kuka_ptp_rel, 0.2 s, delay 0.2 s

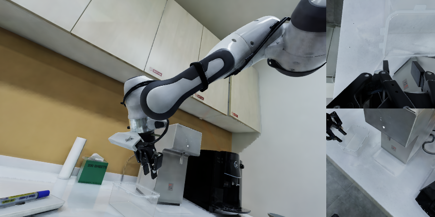R joints 36 17 -4 -108 -38 114 124, 574 210 142, 25 -52 -81, 94 32 8, 40. Camera 91 464 194, 83 -42 36, -51 -83 22

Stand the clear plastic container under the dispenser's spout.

PTP_REL {A1 -0.03, A2 0.71, A3 -0.09, A4 -2.69, A5 -1.18, A6 2.77, A7 3.02}
GRIP(40.4)
